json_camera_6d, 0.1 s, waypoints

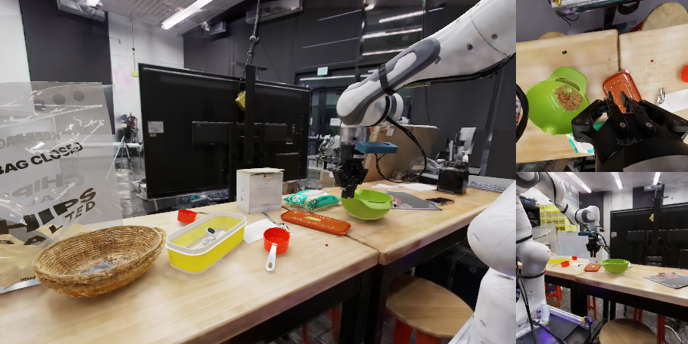R 298 73 788, -4 98 17, -91 3 -41, 25. Camera 323, 3 -98 -18
{"arm": {"position": [0.298, 0.073, 0.788], "rotation": [0.404, 0.174, -0.898, -0.914, 0.031, -0.405], "gripper": 0.025}}

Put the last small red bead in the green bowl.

{"arm": {"position": [0.278, 0.091, 0.741], "rotation": [0.381, 0.178, -0.907, -0.924, 0.043, -0.380], "gripper": 0.025}}
